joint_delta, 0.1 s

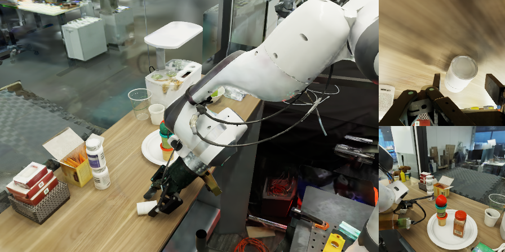R joints 29 19 -17 -132 111 152 -134, 576 162 29, 49 51 -71, -72 69 0, 57. Camera 201 630 702, 39 -72 -57, -88 -47 0

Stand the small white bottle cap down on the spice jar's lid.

R498521498514506490494499
